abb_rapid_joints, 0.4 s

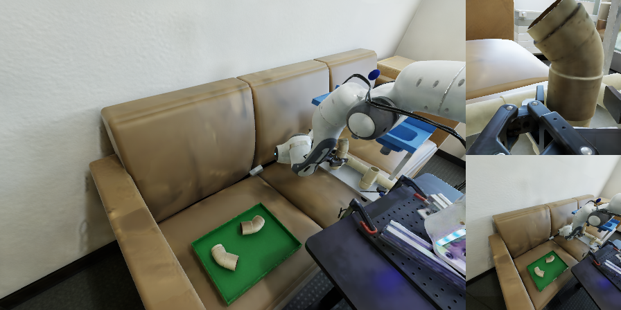R joints 6 99 -11 -57 -58 92 -32, 480 -264 134, -35 -93 -7, -93 34 8, 67. Camera 29 642 820, 64 -40 -66, -47 -88 7
MoveAbsJ [6.3,99.4,-10.5,-56.5,-57.7,92.0,-32.2], vmax, fine, tool0;
g_MoveTo 66.6;

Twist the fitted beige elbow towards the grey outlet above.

MoveAbsJ [6.5,98.4,-10.4,-56.7,-57.6,91.6,-32.1], vmax, fine, tool0;
g_MoveTo 65.9;
